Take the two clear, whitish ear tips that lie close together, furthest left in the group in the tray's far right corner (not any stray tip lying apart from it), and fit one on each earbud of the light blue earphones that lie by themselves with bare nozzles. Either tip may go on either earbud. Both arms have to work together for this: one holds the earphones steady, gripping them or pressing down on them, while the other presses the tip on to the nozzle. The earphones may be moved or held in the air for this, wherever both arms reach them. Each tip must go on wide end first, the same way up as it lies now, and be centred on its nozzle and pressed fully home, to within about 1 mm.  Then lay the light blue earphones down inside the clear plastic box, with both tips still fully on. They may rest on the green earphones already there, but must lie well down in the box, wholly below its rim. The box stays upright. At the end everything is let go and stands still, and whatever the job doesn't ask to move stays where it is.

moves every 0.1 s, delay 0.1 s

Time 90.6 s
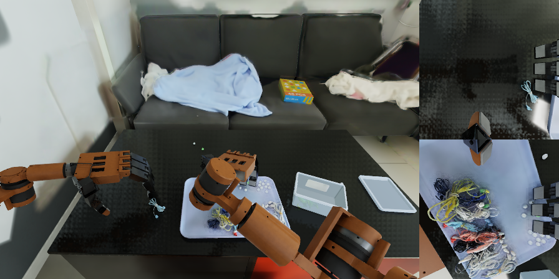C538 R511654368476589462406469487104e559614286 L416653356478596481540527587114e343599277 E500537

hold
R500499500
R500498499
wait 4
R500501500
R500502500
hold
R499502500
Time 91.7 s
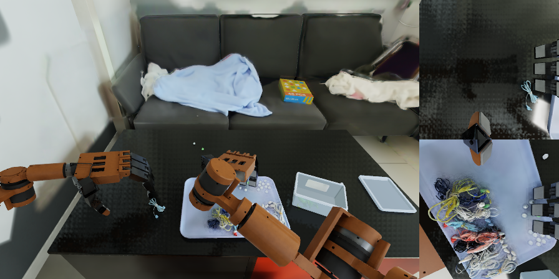C538 R511654368476589462406469487104e559614286 L416653356478596481540527587114e343599277 E500537

R499502500
R500500500
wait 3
R500497500
R500494500
R500490500
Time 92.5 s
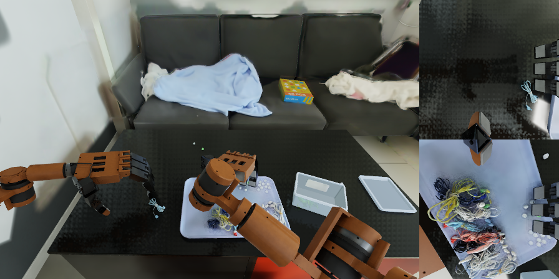C538 R511654368476589462406469487104e559614286 L416653356478596481540527587114e343599277 E500537

R500486500
R500486501
R500488501
R500494500
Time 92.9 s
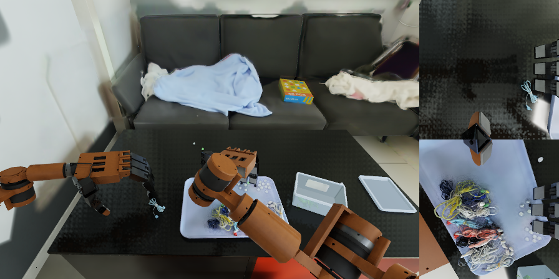C538 R511649368476589462406469487104e559613287 L416653356478596481540527587114e343599277 E500537

hold
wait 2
R500502500
R500504501
R500506501
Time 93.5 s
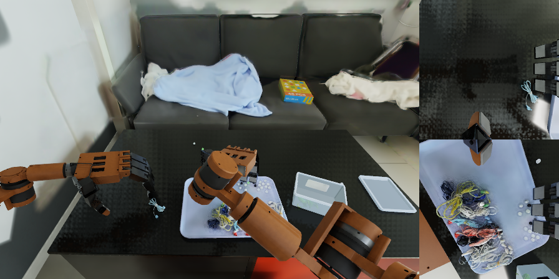C538 R511648368476589462406469487104e559612288 L416653356478596481540527587114e343599277 E500537

R500507500
R500507500
R499506501
R500505501
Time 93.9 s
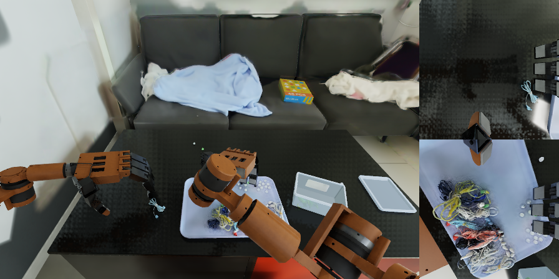C538 R510651368475589462406469487104e559613287 L416653356478596481540527587114e343599277 E500537

R500503500
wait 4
R500501500
R500502500
R500502500
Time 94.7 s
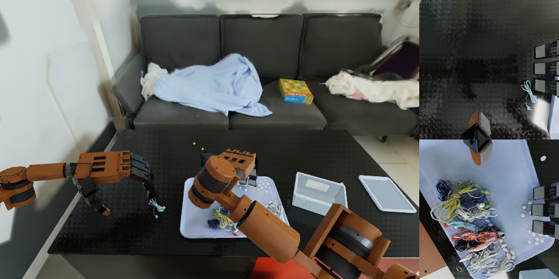C538 R510652368475589462406469487104e559613287 L416653356478596481540527587114e343599277 E500537

R499502500
R500502500
R500502500
R500502500
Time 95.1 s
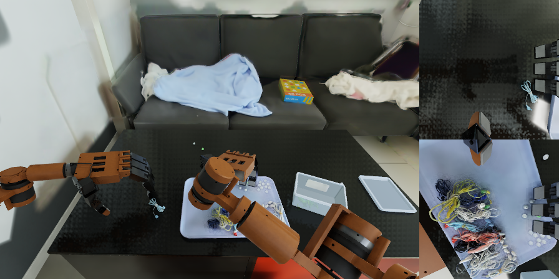C538 R510654368476589462406469487104e559613287 L416653356478596481540527587114e343599277 E500537

hold
R500502500
R500502500
hold
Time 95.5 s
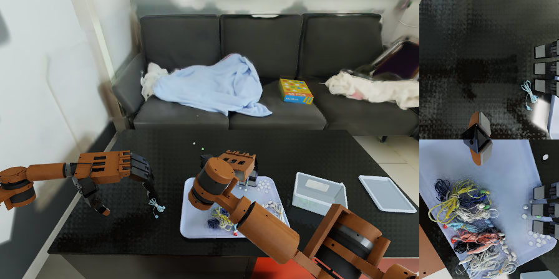C538 R510654368476589462406469487104e559613287 L416653356478596481540527587114e343599277 E500537

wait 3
R500499500
R500498500501501502500
R500497500502502503500
R500497499502502504500
R500497499502502505500
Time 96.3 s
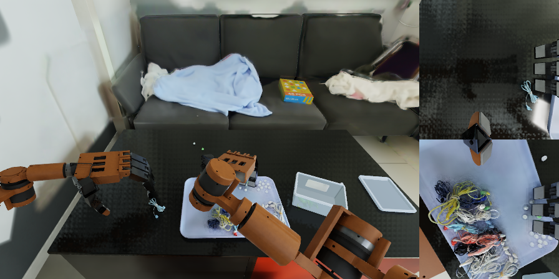C538 R510654368473589464407467488104e560614287 L416653356478596481540527587114e343599277 E500537

R501498500502502505500
R501499500502502503500
R501499500502501502500
hold
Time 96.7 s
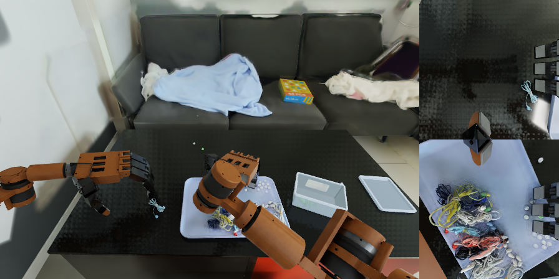C538 R510653368466588468409461489104e562616286 L416653356478596481540527587114e343599277 E500537

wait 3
R499500500
R499501500
R499501500
R499502500
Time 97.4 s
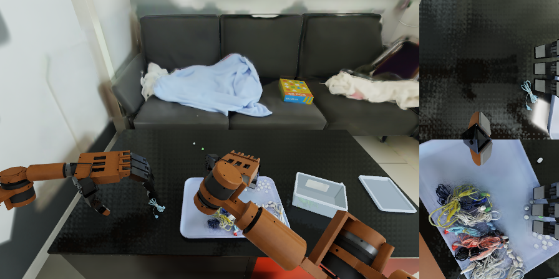C538 R510653368465588468409460489104e562617285 L416653356478596481540527587114e343599277 E500537

hold
R499501500
R499502500
R500502500
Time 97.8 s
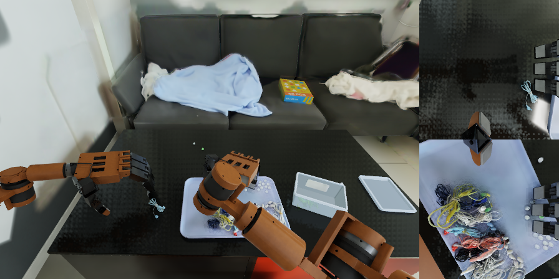C538 R510654368465588468409460489104e562617285 L416653356478596481540527587114e343599277 E500537

R500500500
R500500500
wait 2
R499500500
R499499500
R499499500
R499500501
hold
R500500500
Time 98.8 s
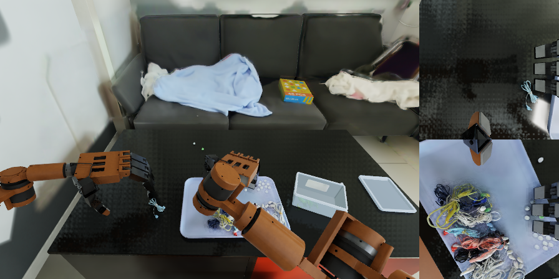C538 R510654368465588468409461489104e562617285 L416653356478596481540527587114e343599277 E500537

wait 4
R500499500
hold
R500498499
R500498499
R500498499
R499499499
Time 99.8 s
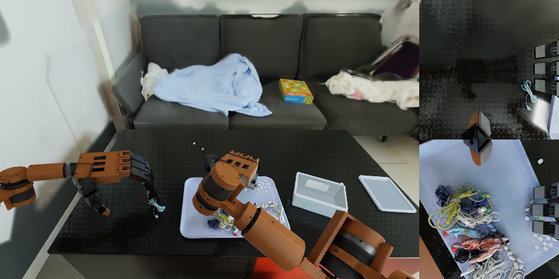C538 R509653368465588469409460489104e562617285 L416653356478596481540527587114e343599277 E500537

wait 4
R501500500
R500501500
R500501500
R500502500
R500503500
R500503500
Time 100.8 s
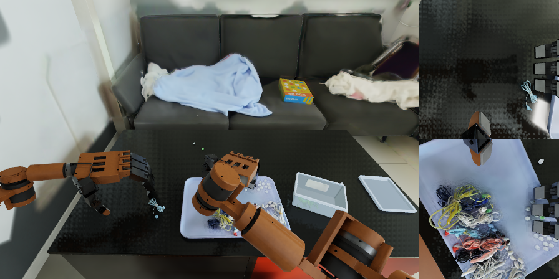C538 R509654368465588469409460489104e562617285 L416653356478596481540527587114e343599277 E500537

hold
R500500500
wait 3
R499499500
R499498500
hold
hold
R499500500
R498501500
R498501500
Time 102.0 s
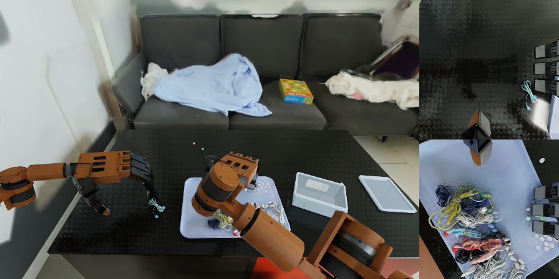C538 R509654368465588468409460489104e561617285 L416653356478596481540527587114e343599277 E500537

R499502500
R500502500
R500500500
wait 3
R501498500
R501496500
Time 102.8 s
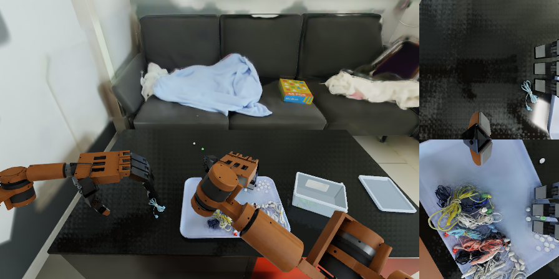C538 R509654368465588469409460489104e561617285 L416653356478596481540527587114e343599277 E500537

R501491500
R501486500
R500485500
R500487500
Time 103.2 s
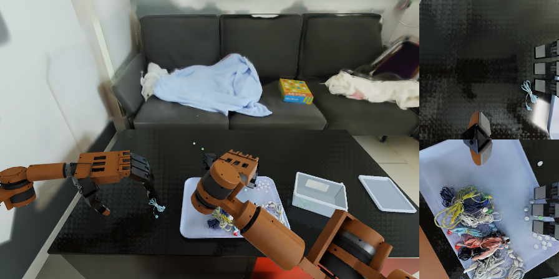C538 R509651367465588468409460489104e561616285 L416653356478596481540527587114e343599277 E500537

R501492500
R500497500
hold
hold
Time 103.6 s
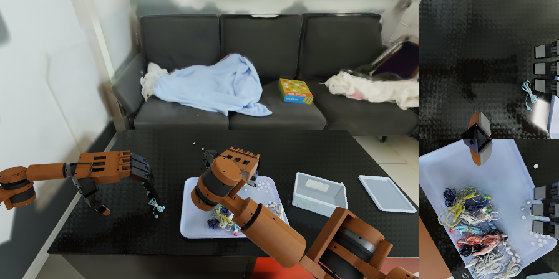C538 R509648367465588468409460489104e561615286 L416653356478596481540527587114e343599277 E500537

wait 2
R510500494499490498500
R519501488499479496500
R526503486499474496500
R530504483498471495500
R528503485499473495500
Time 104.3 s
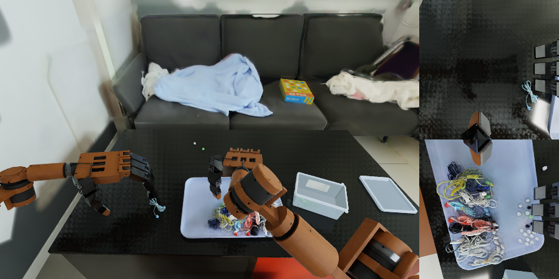C538 R515648363480589460413465466104e577624286 L416653356478596481540527587114e343599277 E500537

R524503487500476496500
R517502491499484498500
R510501495499491499500
R505501498500496499500
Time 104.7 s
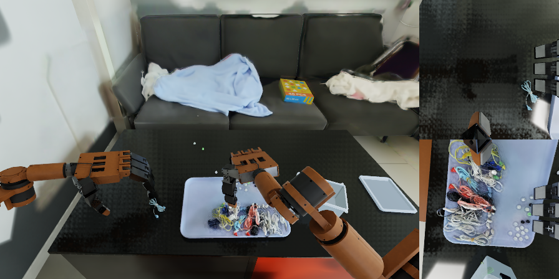C538 R526648358500589455427469438104e599629285 L416653356478596481540527587114e343599277 E500537

hold
hold
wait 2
R499502498
R499504497
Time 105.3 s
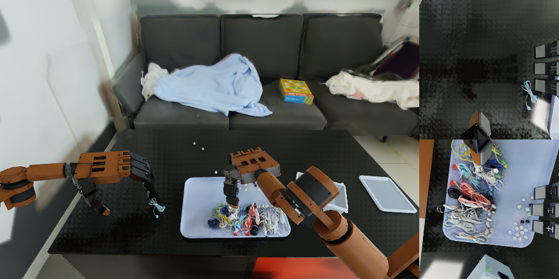C538 R527649357503589455430470436104e601629284 L416653356478596481540527587114e343599277 E500537

R499506497
R498507497
R498507497
R498507497
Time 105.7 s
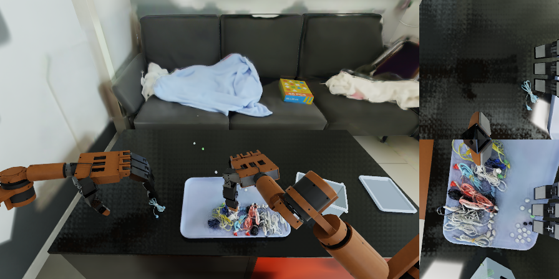C538 R526651356503589455430470436104e601630283 L416653356478596481540527587114e343599277 E500537

R499505497
R499503498
hold
hold
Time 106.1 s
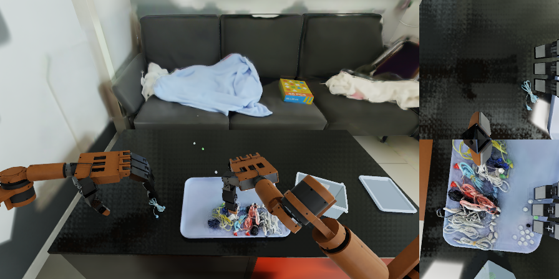C538 R526653355503589455430470436104e602631282 L416653356478596481540527587114e343599277 E500537

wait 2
R500501500
R500502500
R499502500
R499502500
R500502500
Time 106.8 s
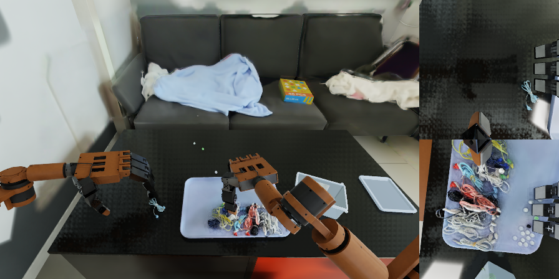C538 R525653355503589455430470436104e601631282 L416653356478596481540527587114e343599277 E500537

R500502500
R499502500
R499502500
R500503500
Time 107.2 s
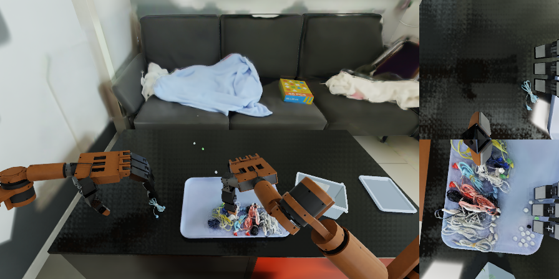C538 R525654355503590456430470436104e601631281 L416653356478596481540527587114e343599277 E500537

R500503500
R500502500
R500500500
hold
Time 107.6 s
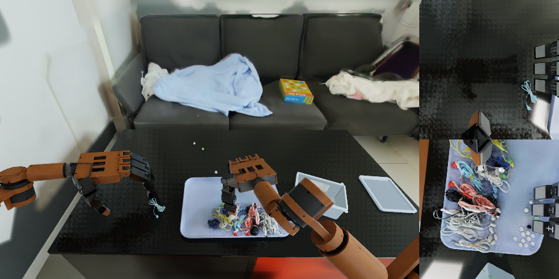C538 R525655355503590456430471435104e601631281 L416653356478596481540527587114e343599277 E500537

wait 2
R501501500
R501502500
hold
R501501500
R501502500
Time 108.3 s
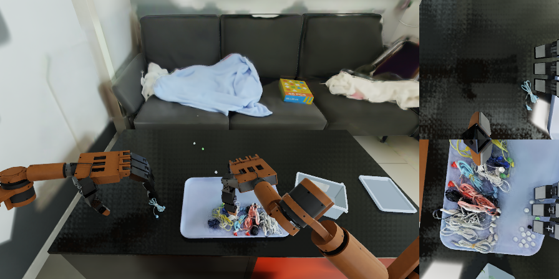C538 R525655355503590456430470435104e602631281 L416653356478596481540527587114e343599277 E500537

R500500500
R500500500
hold
R501499500
R501498499
hold
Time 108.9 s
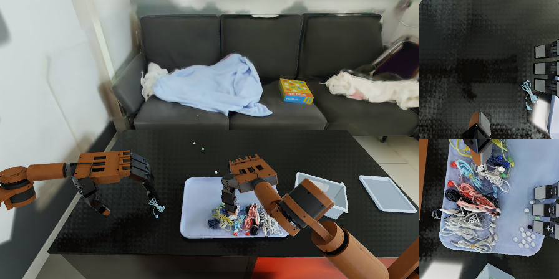C538 R525655355503590456430470435104e602631281 L416653356478596481540527587114e343599277 E500537

hold
hold
hold
R500501500
R500502500
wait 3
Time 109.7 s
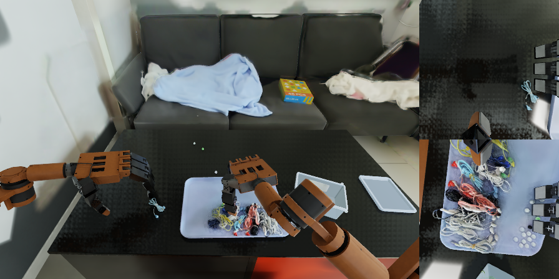C538 R525655355503590456430470435104e602631280 L416653356478596481540527587114e343599277 E500537

R500499500
R500498500
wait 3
R500497500
R500494500
R500489500
R500486500
R500486500
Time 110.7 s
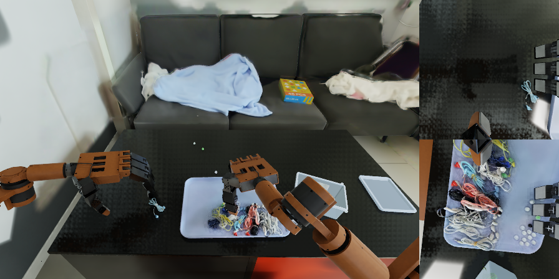C538 R526653355503589455430470436104e602631282 L416653356478596481540527587114e343599277 E500537

R500488500
R500493501
R500498500
hold
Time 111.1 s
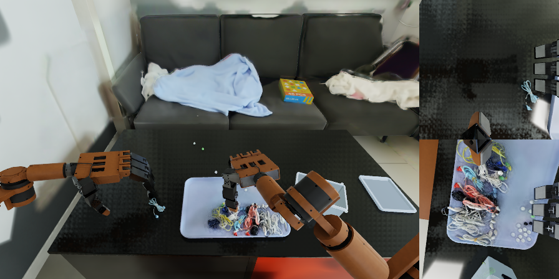C538 R526649355503589455430470436104e601630283 L416653356478596481540527587114e343599277 E500537

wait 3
R496499499500499500500 L500501500
R493498497500497500500 L500502500
R486496493500494501500 L500504499
R480494490500492502500 L501505498
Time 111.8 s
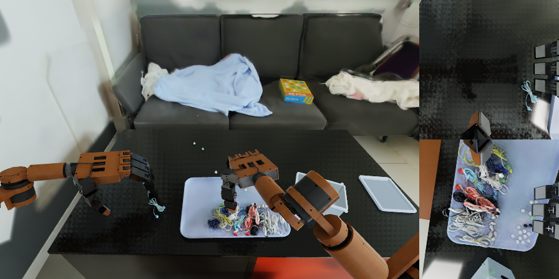C538 R524648353504589455432470434104e600629284 L416653356478596481540526588114e343599277 E500537

R470491485499489502500 L501507497e505512496
R464490482499487502500 L501509497e506513496
R459490480499484503500 L501512497
R456491478499483503500 L500511498
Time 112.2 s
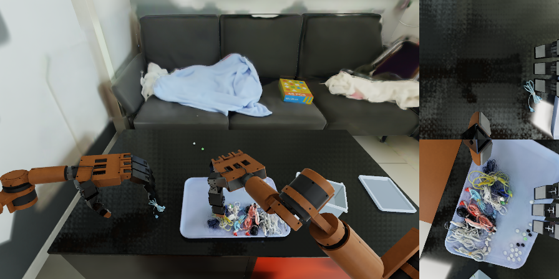C538 R510645347509589455446467423104e597628285 L417656355478596481540526588114e344602276 E500537

R455492477499483503500 L500509499
R454493477499483502500 L500509499
R455495479498483502500 L500509499
R456497479498483503500 L499509499
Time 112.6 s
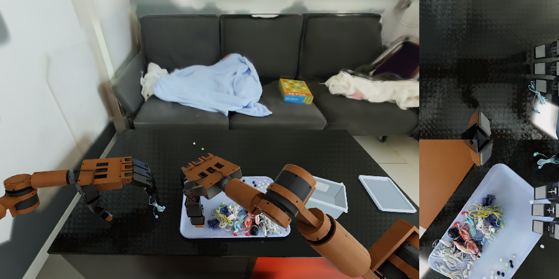C538 R491642337518589457468464412104e591625289 L417660355478596481540526588114e346604276 E500537

R461501484499486502500 L499509499e506509499
R466504490499488502500 L498508499e506509499
R476508499499492501500 L498509498
R485510505499497501500e489502495 L498508499
